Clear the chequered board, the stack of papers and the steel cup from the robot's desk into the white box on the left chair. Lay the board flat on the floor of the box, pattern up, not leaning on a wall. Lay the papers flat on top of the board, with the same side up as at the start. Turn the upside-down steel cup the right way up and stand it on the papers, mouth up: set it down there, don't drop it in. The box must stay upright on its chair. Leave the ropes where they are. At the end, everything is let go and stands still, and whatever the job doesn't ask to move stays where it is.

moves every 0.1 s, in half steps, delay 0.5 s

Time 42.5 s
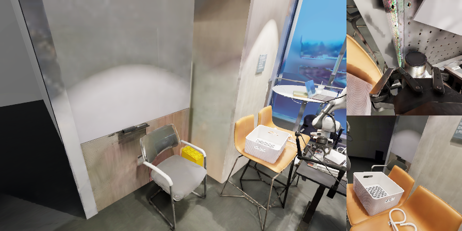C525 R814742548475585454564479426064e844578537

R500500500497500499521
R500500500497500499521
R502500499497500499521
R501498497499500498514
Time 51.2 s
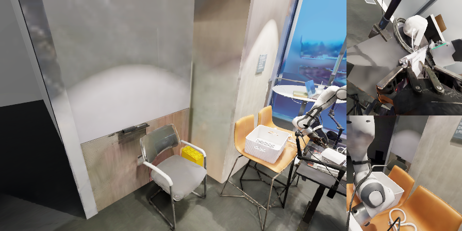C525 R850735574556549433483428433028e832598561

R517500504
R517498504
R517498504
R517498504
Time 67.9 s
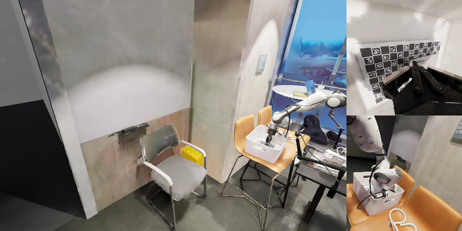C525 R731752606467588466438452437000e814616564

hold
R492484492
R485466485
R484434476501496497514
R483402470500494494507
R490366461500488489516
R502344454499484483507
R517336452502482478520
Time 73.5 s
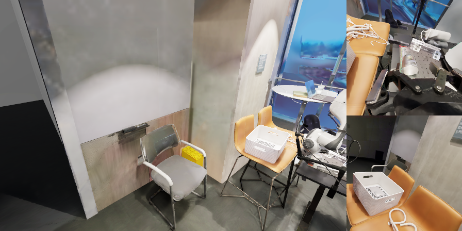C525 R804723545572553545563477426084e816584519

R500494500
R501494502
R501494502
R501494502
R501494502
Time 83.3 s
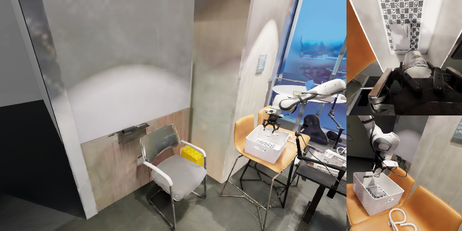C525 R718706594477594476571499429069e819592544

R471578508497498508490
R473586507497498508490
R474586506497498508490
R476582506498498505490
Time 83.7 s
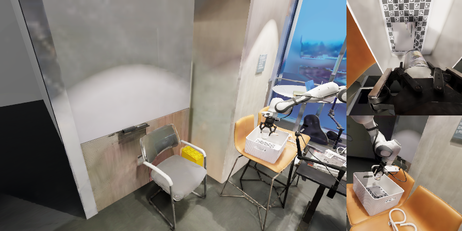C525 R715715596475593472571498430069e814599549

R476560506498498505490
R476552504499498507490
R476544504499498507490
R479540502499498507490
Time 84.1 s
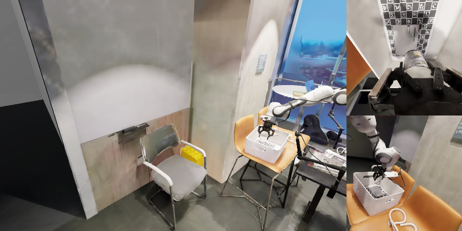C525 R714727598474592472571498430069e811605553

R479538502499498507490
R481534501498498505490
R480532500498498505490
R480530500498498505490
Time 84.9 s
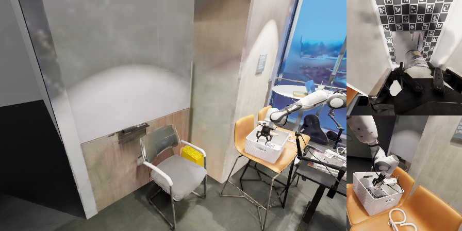C525 R714740599474592472571498430069e808614557

R481512497498498505490
R481510497498498505490
R481508497498498505490
R482508494498498505490
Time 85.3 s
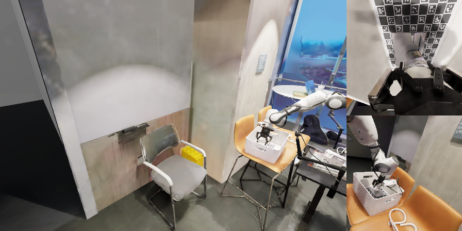C525 R714743599474592472571498430069e807616557

R485508495
R490508498
R494504500
hold
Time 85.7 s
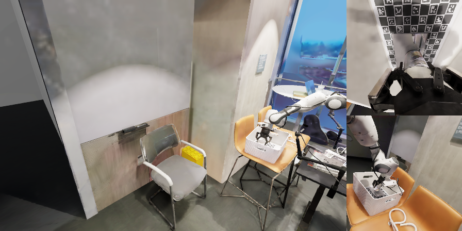C525 R713744600474592472571498430069e807617558

hold
hold
hold
hold
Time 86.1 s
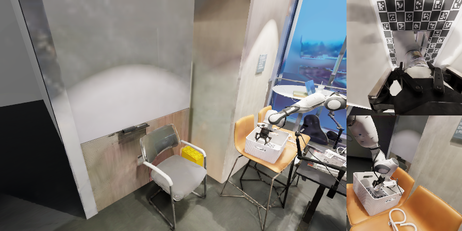C525 R712745599473592470572499430069e806618558

hold
hold
hold
hold
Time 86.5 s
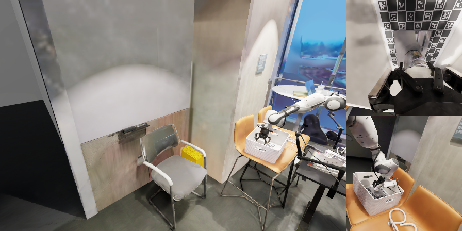C525 R711746599472591470572499430069e806619559

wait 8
R504504498
R504510498
R504516498
R502520499
R502524499
R500526500
R500528500
R498528501
R496528502
R496528502
R494526502
R494530502
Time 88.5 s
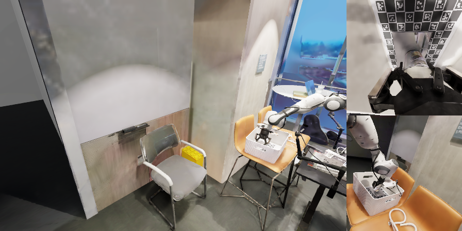C525 R712748599472591471572499430069e806620559

R500500500
hold
hold
hold
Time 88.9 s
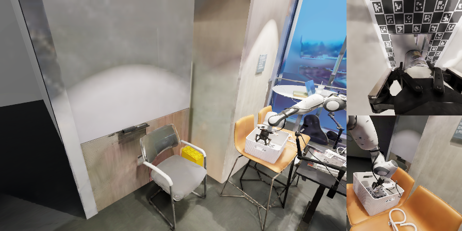C525 R712750599473592471571499430069e806621559

R500500500500500500515
R500500500500500500515
R502502499500500500515
R502502499500500500509
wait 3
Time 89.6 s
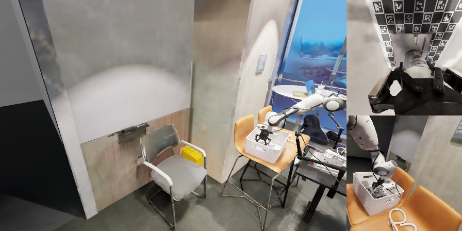C525 R712750599472592471571499430072e806621559

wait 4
R508478508
R515454515
R522430521
R528412521
R533396512
R536386504
R537372495498498494500
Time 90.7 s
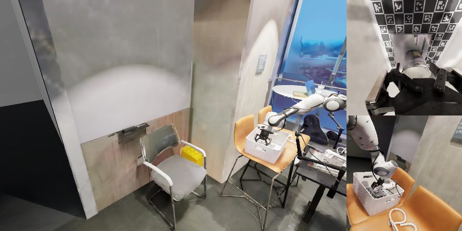C525 R712749599472591471571499430084e806620559

R537360489498498494500
R537350485497498493500
R536346483497500493500
R537344485497502493500
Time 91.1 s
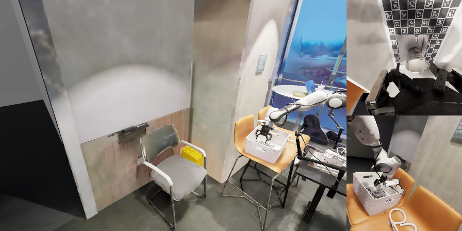C525 R714738604470591472571501429084e810614559

R539346484497504493500
R540348486497504493500
R538350486499504492500
R531396487499504492500
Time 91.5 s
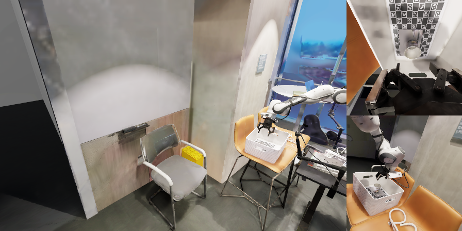C525 R716718605470591471572502431084e816603555

R523442488499504492500
R518480490497504493500
R514502492496504491500
R511506495496504491500
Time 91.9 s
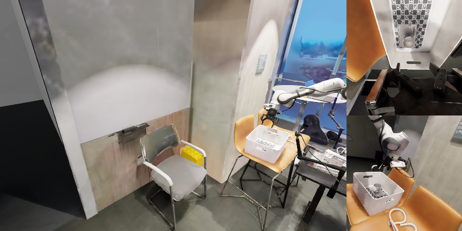C525 R719695604470591471573502431084e822593549

R506500498498504494500
R501496502
R499496503
R499496503
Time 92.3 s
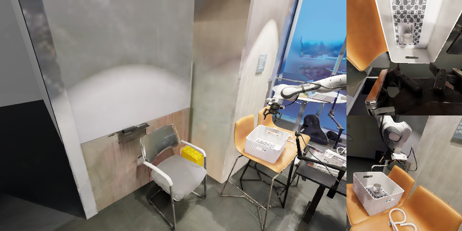C525 R721684603470591471572502431084e826588545

R496496502
R496496502
R496496502
R497496503
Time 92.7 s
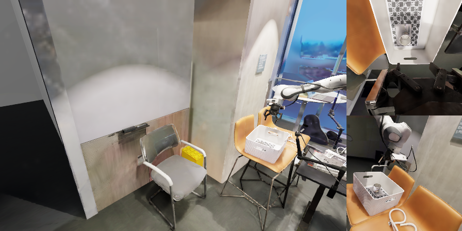C525 R723685602472592471571499430084e826588545

R499496503
hold
hold
hold
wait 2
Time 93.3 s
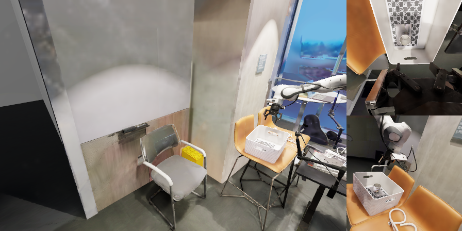C525 R723685603472592471571499430084e826588545

hold
hold
hold
hold
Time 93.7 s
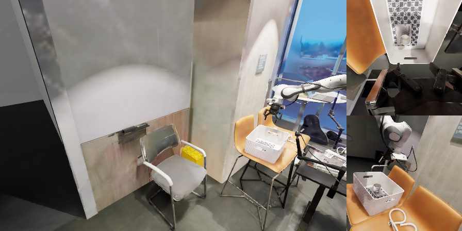C525 R723684603472592471571499430084e826588545

hold
hold
hold
hold
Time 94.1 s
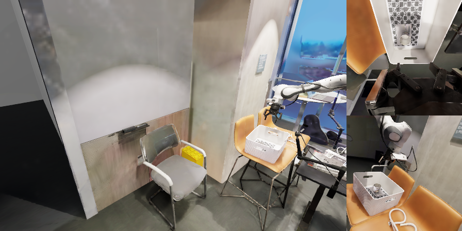C525 R723684603472592471571499430084e826588545

hold
hold
hold
hold
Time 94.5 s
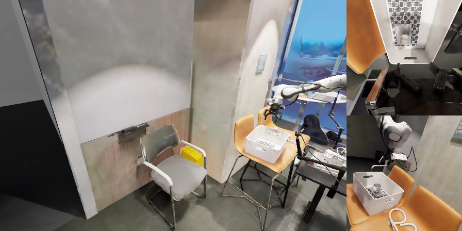C525 R723684603472592471571499430084e826588545

done
